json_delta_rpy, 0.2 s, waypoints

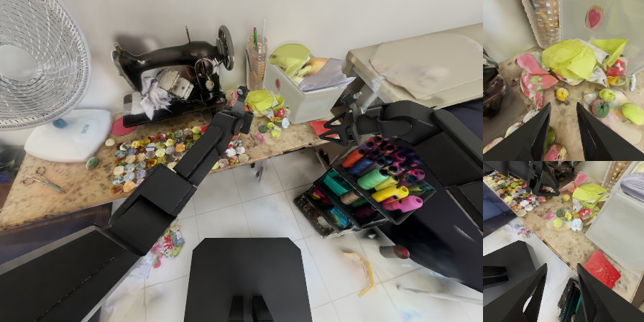R 555 -241 100, 36 64 -69, 87 -49 0, 48. L 668 10 49, 74 -35 -57, -43 -90 0, 40. Base. Camera 217 24 500, 50 0 -87, 0 -100 0

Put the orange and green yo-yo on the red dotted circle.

{"right": {"position": {"x": -0.1, "y": 0.2, "z": 0.0}, "rotation": {"roll": 0.0, "pitch": 0.0, "yaw": 0.1}, "grip": 0.49}, "left": {"position": {"x": -1.6, "y": 2.2, "z": -3.4}, "rotation": {"roll": -0.1, "pitch": 0.4, "yaw": 0.4}}}
